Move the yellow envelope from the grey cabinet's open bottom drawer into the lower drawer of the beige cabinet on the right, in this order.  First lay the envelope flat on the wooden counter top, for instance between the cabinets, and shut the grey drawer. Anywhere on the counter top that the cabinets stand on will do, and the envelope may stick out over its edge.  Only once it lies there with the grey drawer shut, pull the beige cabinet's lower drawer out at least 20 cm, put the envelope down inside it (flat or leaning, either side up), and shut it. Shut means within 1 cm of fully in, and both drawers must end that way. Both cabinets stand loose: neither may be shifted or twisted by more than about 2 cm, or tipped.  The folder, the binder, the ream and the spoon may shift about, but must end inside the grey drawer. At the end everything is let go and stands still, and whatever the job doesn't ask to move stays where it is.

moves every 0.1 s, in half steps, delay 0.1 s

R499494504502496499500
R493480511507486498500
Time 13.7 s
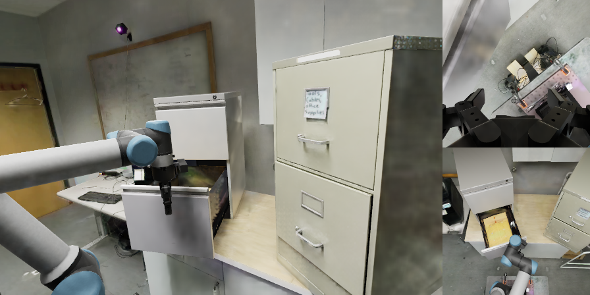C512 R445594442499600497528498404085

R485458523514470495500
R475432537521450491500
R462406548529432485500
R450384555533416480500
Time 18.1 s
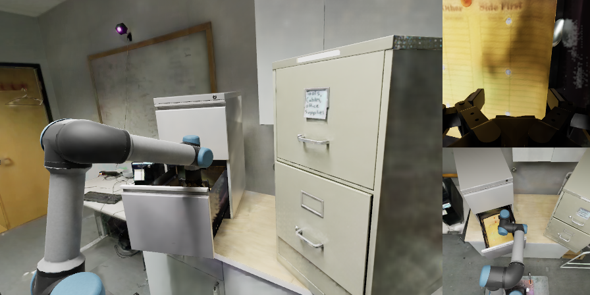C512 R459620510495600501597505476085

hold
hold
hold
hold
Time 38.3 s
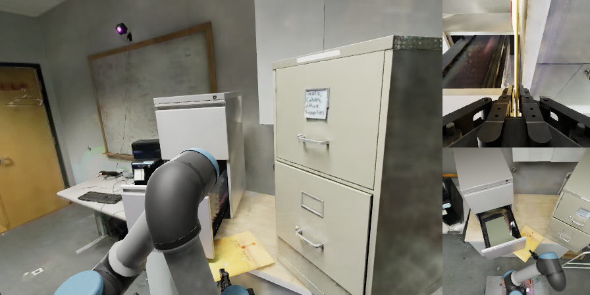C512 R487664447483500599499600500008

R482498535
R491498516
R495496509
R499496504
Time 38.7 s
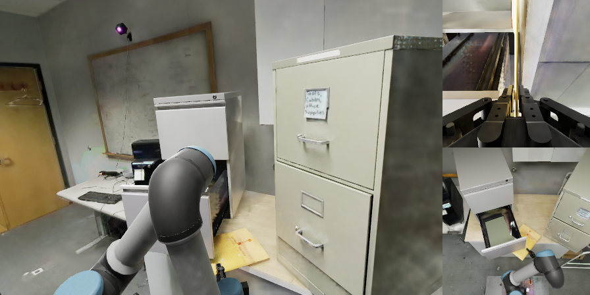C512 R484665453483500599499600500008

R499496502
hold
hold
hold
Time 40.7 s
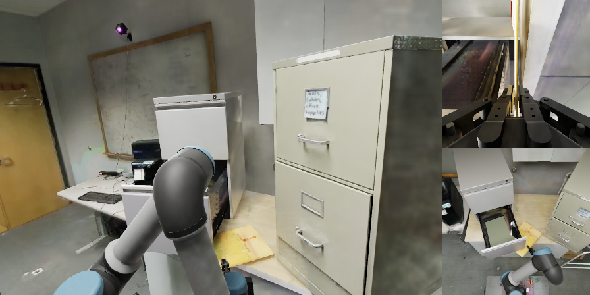C512 R489665458487500599500600500008

R511506511
R509506511
R509506511
R508506510
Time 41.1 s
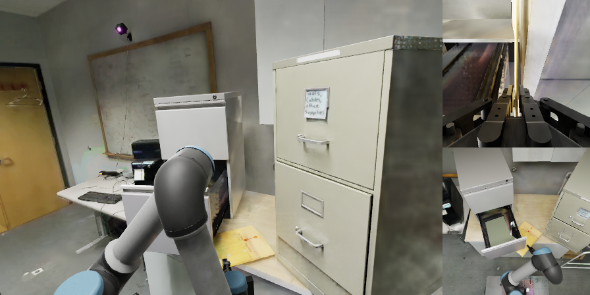C512 R490665460487500599500600500008

R508506508
R506506508500502500493
R504506507
R502508507
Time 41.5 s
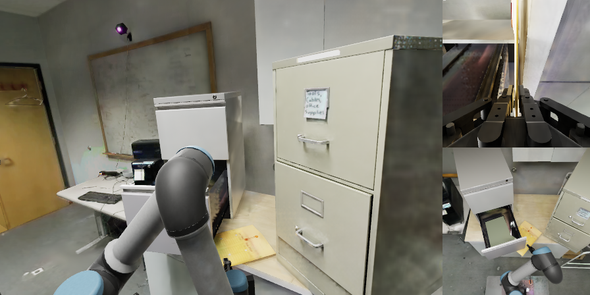C512 R491665461488500599500600500008

R502508509
R502508509
R500508508
R500508506
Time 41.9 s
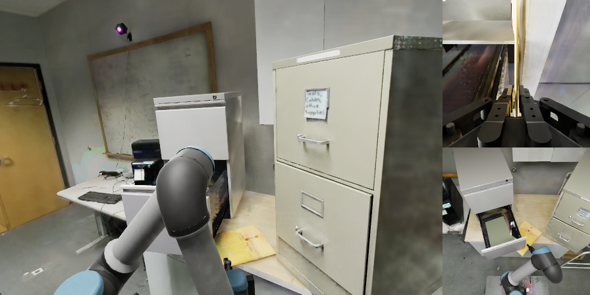C512 R491666461488500599500600500008

R500508506
R500510506
R500510506
R500508506
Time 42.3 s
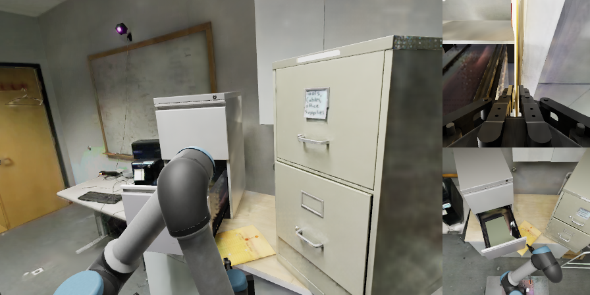C512 R491666462488500599500600500008

R501506504
R501506502
R501504502
R502504501
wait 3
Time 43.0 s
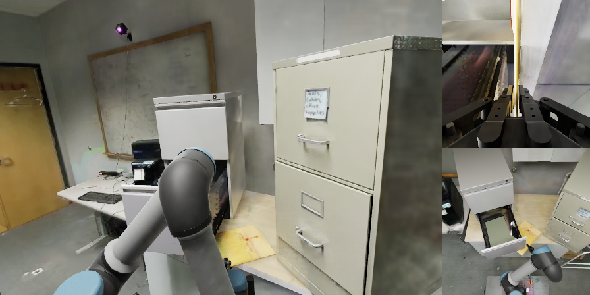C512 R491667463488500599500600500008

hold
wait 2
R500500500500500500520
R500500500500500500520
R500500500500500500520
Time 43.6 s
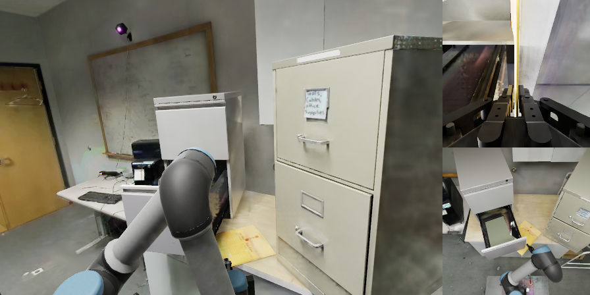C512 R491667463488500599500600500008

R500500500500500500520
R500500500500500500516
hold
hold
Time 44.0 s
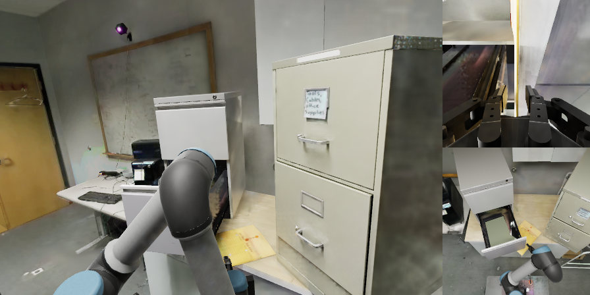C512 R491667463488500599500600500028

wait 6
R501500488
R502500478
R503500466
R503500457
R505500454
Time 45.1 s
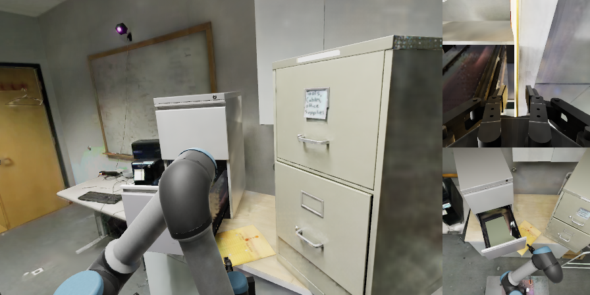C512 R492667461488500599500600500028

R505498452
R504498449
R504498449
R497494451
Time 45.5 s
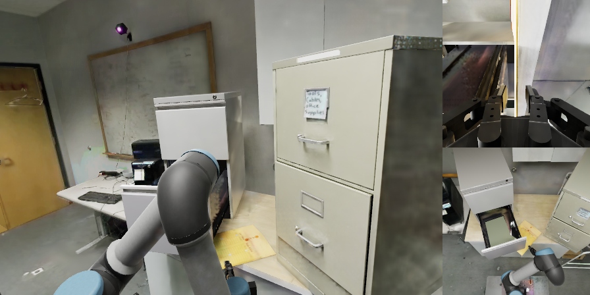C512 R492667455488500599500600500028

R491488456498500499500
R482480466494500498500
R476474475492500498500
R469470483490500497500
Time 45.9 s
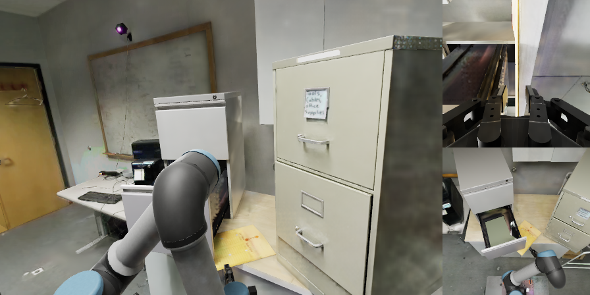C512 R492666450488501599500600499028

R466468488490500497500
R463466492490500499500
R462466494490500499500
R462466494490500499500
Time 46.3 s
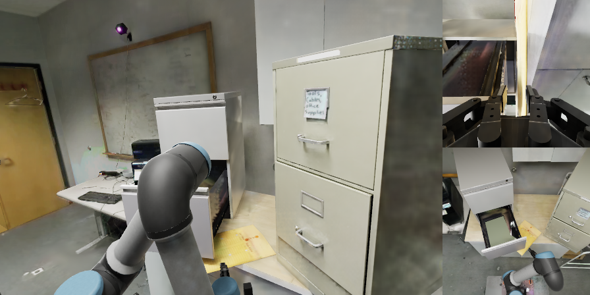C512 R488663449488505599500600495028

R462466496488500499500
R464466496488500497500
R464466496488500497500
R464466496488500497500
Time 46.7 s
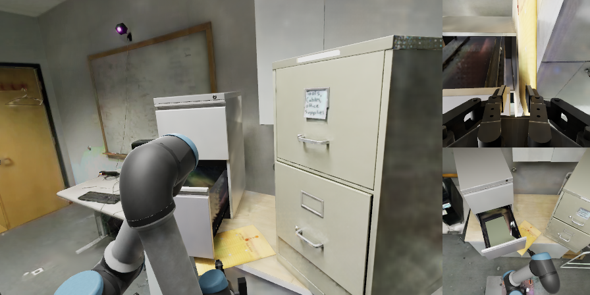C512 R483659448488510599501600490028

R463466498488500497500
R463466498490500499500
R463466500490500499500
R462466502490500499500
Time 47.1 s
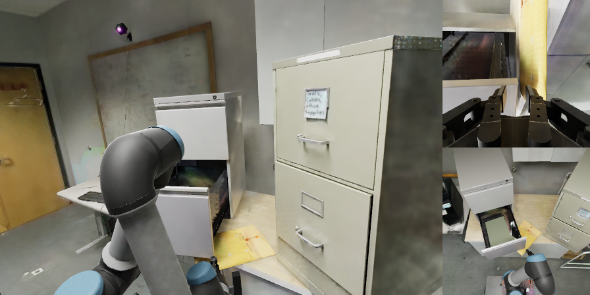C512 R479655448488514598502599486028

R462466502488500499500
R464466504488500499500
R464466504488500497500
R463466506488500497500
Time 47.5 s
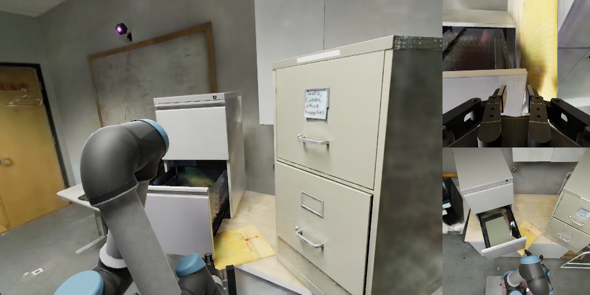C512 R475651448488519597502598481028

R463466506488500497500
R462466508488500499500
R462466508488500499500
R462468508488500499500
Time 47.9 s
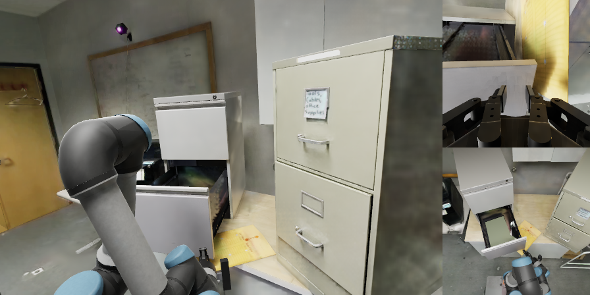C512 R471647449488523597503597477028

R462468508490498499500
R462468508490498499500
R462468510490498499500
R469476508492500498500
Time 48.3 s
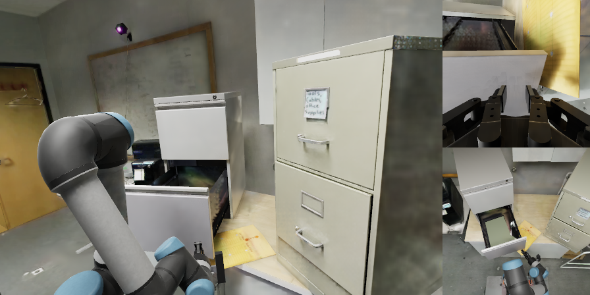C512 R467643450488528595503596472028

R478482506494500498500
R484490504
R491496502
R494498500
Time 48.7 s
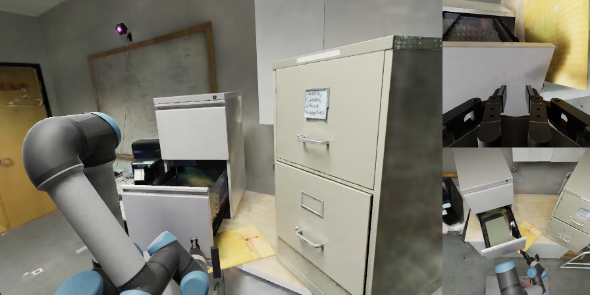C512 R464641451488530595504595470028

R496500501
R496500501
hold
hold
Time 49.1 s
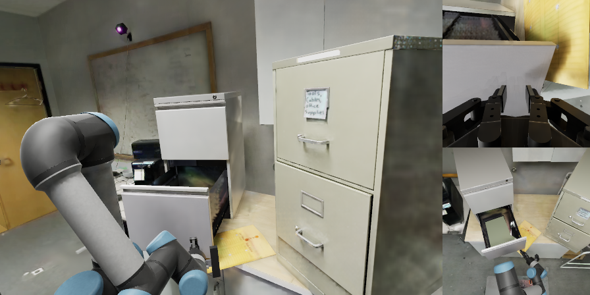C512 R463640451488531594504595470028

hold
hold
R502500507500500500473
R505500514500500500473
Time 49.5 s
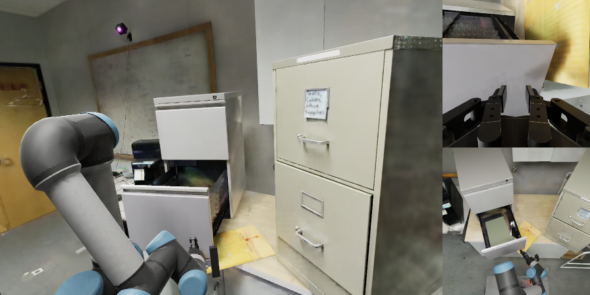C512 R463640451488531594504595469028

R507500521500500500473
R509500527
R510500532500500500481
R511500536
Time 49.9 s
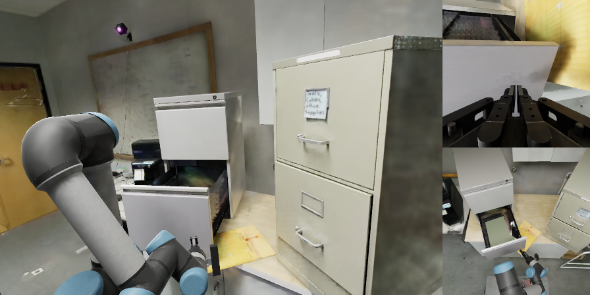C512 R463640453488531594504595469003

R514500541498502499500
R513500543
R514500545496502501500
R514498547
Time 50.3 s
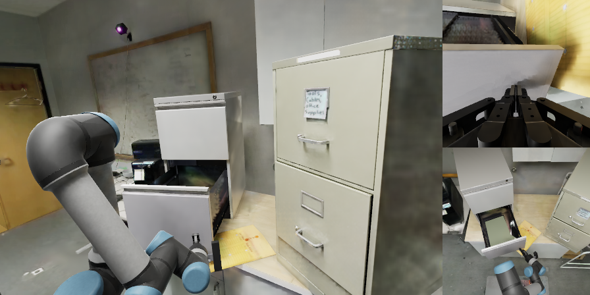C512 R465641458488532594504595468002

R514498547496502501499
R514498547
R514498547496504499499
R513500549
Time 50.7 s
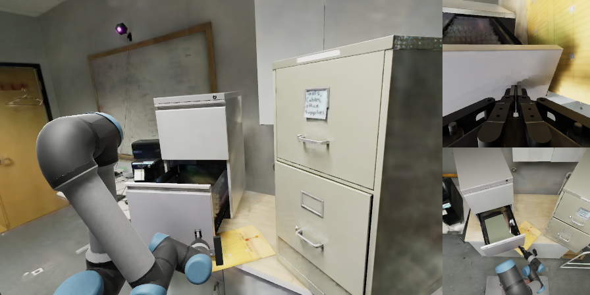C512 R466641463489534593504594466002

R513500549
R513500549498504499499
R511500549
R513498549496502499499
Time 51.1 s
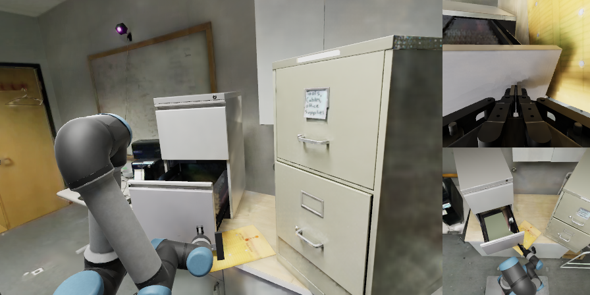C512 R468641469490535593504594465002

R514498547
R514498547496502499499
R514500547
R513500549496504499499
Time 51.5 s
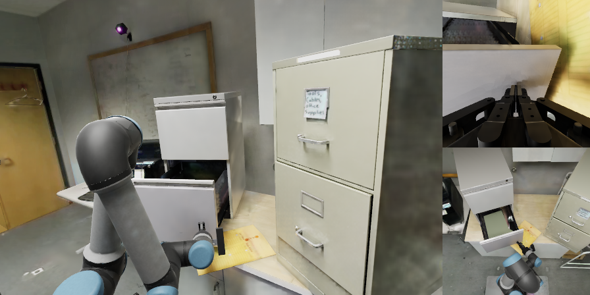C512 R469641475491537593503593464002

R513500549
R513500549496504499499
R513500549
R513500549496504501499
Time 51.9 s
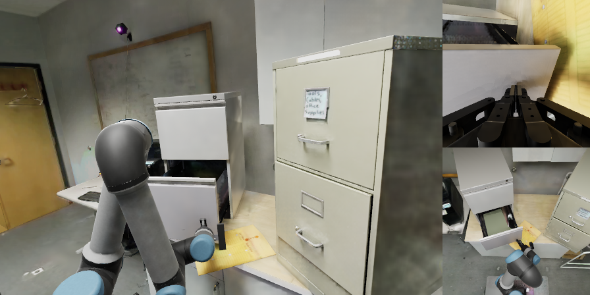C512 R471641480493538592503592462002

R516500548
R516502548496504501499
R516502548496504499499
R516502548496506499499
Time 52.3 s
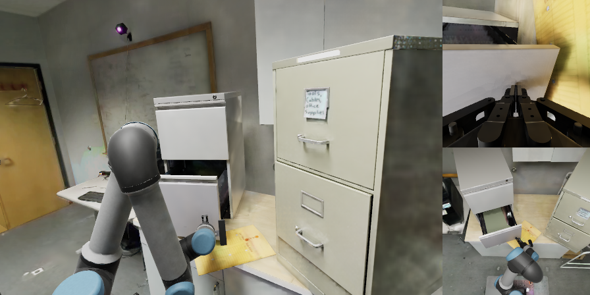C512 R472640486494540592502592460002

R515502550496506499499
R515502550496506499499
R515502550496506499499
R516502548496506499499
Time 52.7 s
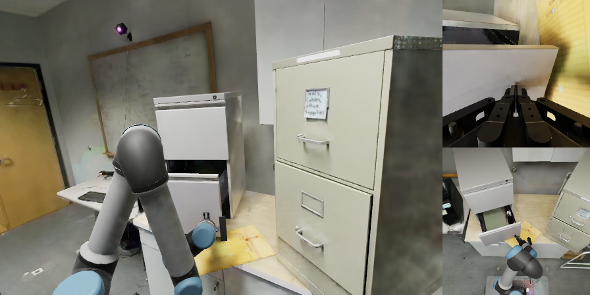C512 R474641492496541591502591459002

R516502548496506501499
R516502548496506501499
R516502548496506501499
R516502548496506499499
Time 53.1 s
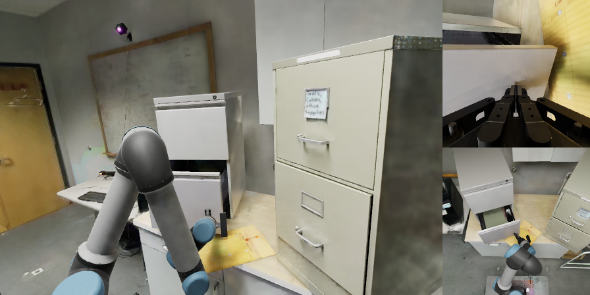C512 R475641497498543590501590457002

R516502548496506499499
R516502548496506499499
R516502548496506499499
R516502548496506501499
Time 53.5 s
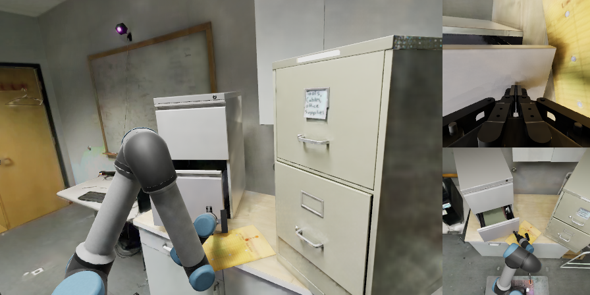C512 R476641503500544590500590456002

R516502548496506501499
R515502550496506501499
R515502550496506499499
R517502550496506499499
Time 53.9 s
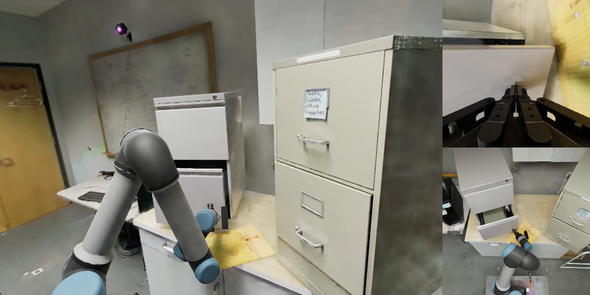C512 R478641509502546589498589454002

R518502548496506499499
R518502548496506499499
R516502548496506501499
R516504548496506501499
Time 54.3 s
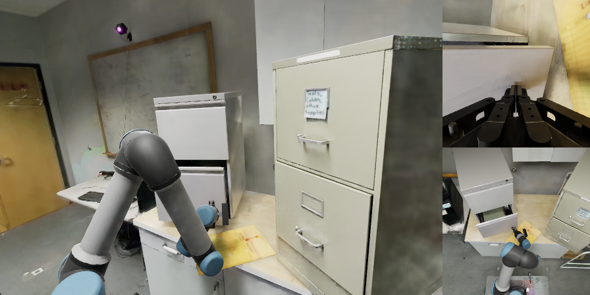C512 R479641515504548588498588453002

R516504548496506501499
R516504548496506501499
R516504548496506501499
R516504548496506501499
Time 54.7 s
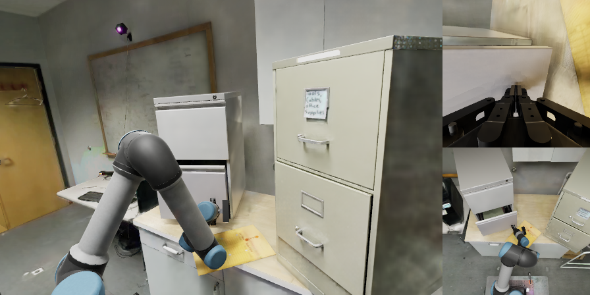C512 R481640520506549587496587451002

R515504550496506501499
R517504550496506501499
R517504550496506501499
R518504548496506501499
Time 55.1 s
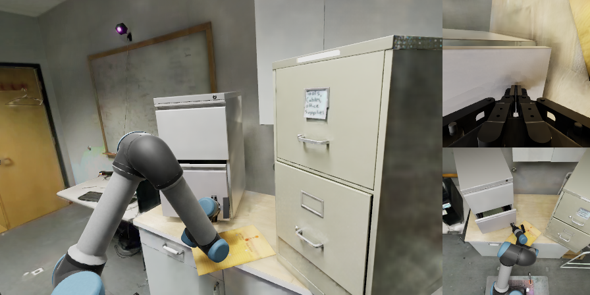C512 R482640526508551586495586450002

R516504548496506501499
R516504548496506501499
R516504548496506501499
R516504548496506501499
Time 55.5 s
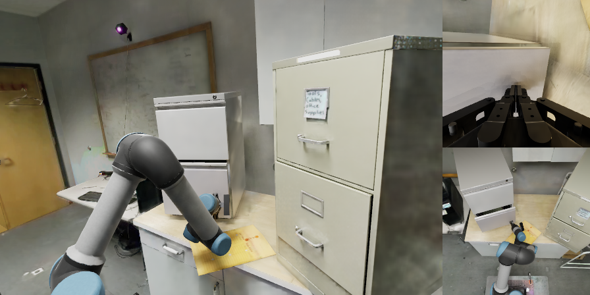C512 R484641532510552585494585448002

R515504544496506501499
R514504539
R512504532
R511504528
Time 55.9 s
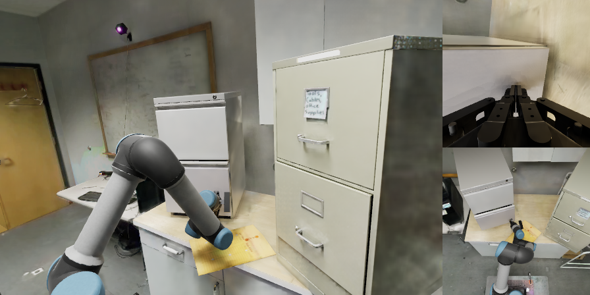C512 R485640537512553584492585447002

R512504526498502499499
R510504525
R509504519
R506504514
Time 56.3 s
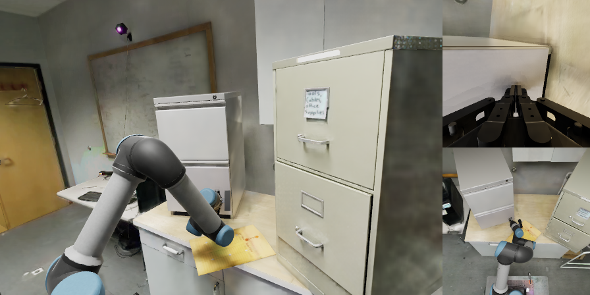C512 R486640540513554583492584447002

R503500503
R502494494
R500486485
R498476479
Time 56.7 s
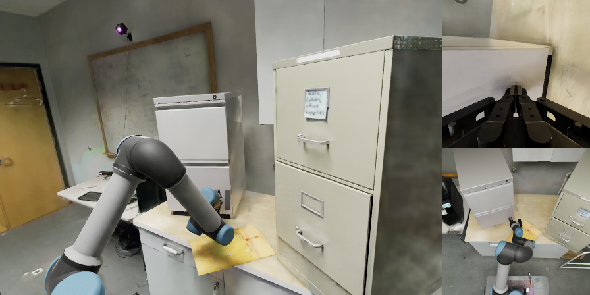C512 R486640541513554583492584447002

R497468474
R497464472
R498470479
R500468479
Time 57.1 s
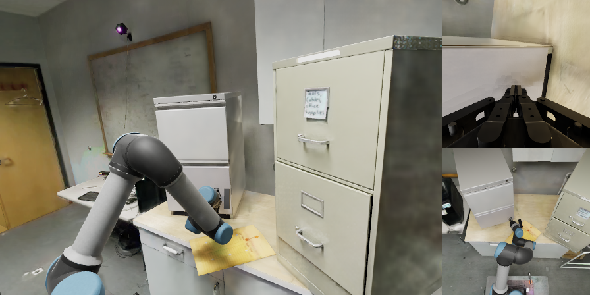C512 R486637538513554583492584446002

R500464479
R500470484
R501478488
R502486492
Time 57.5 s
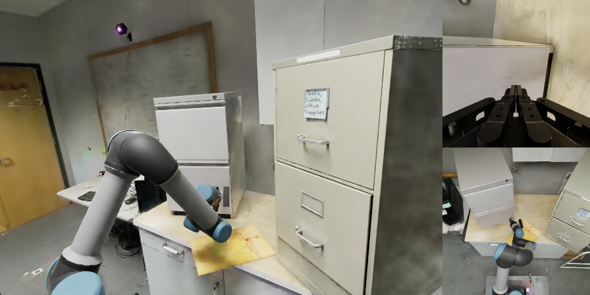C512 R485634536513554583492584446002

R502492494
R503496497
hold
hold
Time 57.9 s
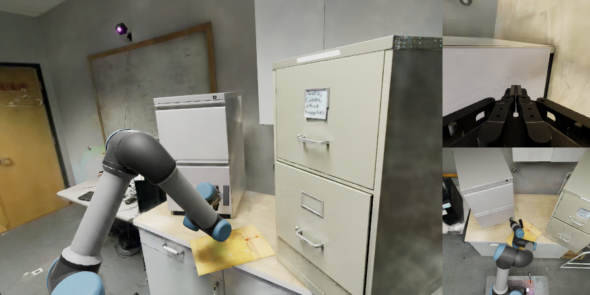C512 R485632535513554583492584446002

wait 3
R508500494499504502499
R533492470499508502499
R569484432501514504499
R609470383502522507499
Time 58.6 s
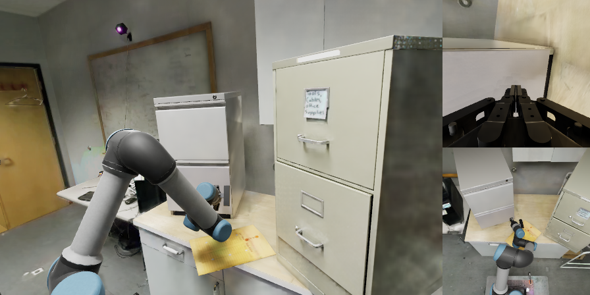C512 R487632534514554583491584447002

R644458330504530509499
R670448281505538512499
R635458317504532509499
R640452286506538510499
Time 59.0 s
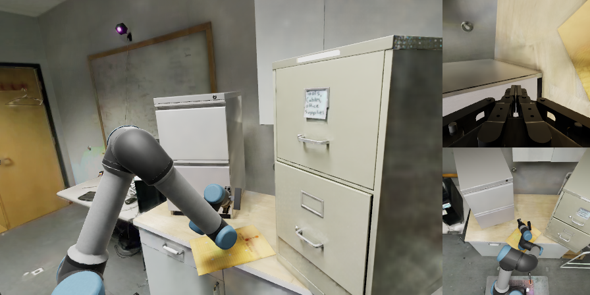C512 R503628516521554582482584449002

R636448253508542510499
R606458297506536510499
R605454261509540511499
R596452236511546511499
